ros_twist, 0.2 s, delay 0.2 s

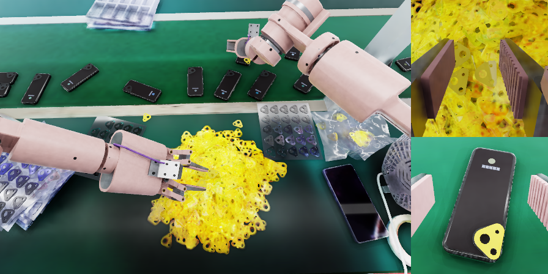R 727 -268 43, 77 -11 -63, -13 -99 0, 64. L 306 -115 75, 4 -65 -76, -97 17 -19, 32. Camera 195 -128 497, 44 0 -90, -3 -100 -1

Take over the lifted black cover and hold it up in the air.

right_twist: {linear: {x: -0.008, y: 0.007, z: -0.005}, angular: {x: 0.00, y: -0.06, z: -0.14}}
right_gripper: {position: 0.064}
left_twist: {linear: {x: 0.000, y: 0.000, z: 0.000}, angular: {x: 0.00, y: 0.00, z: 0.00}}
left_gripper: {position: 0.033}
